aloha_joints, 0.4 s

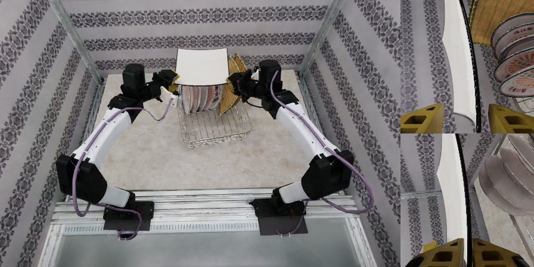R joints 16 81 75 -17 -26 78, 393 -105 326, 66 66 -36, -24 -27 -93, 4. L joints -16 82 74 -12 27 98, 397 93 331, 66 -69 -31, -22 22 -95, 36. Camera -196 -2 939, 51 1 -86, -2 -100 -2
[-0.277, 1.429, 1.291, -0.205, 0.470, 1.717, 0.38, 0.281, 1.406, 1.307, -0.296, -0.446, 1.359, 0.05]

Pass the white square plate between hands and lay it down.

[-0.279, 1.428, 1.297, -0.216, 0.464, 1.717, 0.00, 0.280, 1.406, 1.310, -0.298, -0.444, 1.360, 0.00]
